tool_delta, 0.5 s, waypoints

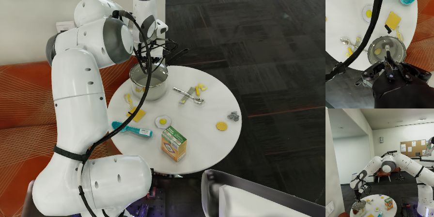R -61 973 1009, 2 100 0, -99 2 13, 15. Camera 1125, 0 78 62, 100 0 0

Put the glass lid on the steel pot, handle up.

R493504505497497501486
